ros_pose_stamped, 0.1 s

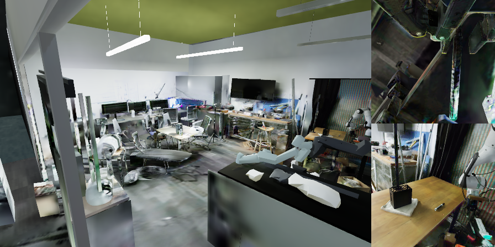R 211 -219 -20, -35 46 -81, -80 -60 0, 30. Camera -24 4896 1231, 71 -66 -25, -68 -73 0
pose: {position: {x: 0.2107, y: -0.2188, z: -0.0201}, orientation: {x: -0.851, y: 0.428, z: 0.273, w: 0.136}}
gripper: {position: 0.0298}

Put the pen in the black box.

pose: {position: {x: 0.2119, y: -0.2194, z: -0.0177}, orientation: {x: -0.851, y: 0.428, z: 0.272, w: 0.135}}
gripper: {position: 0.0300}
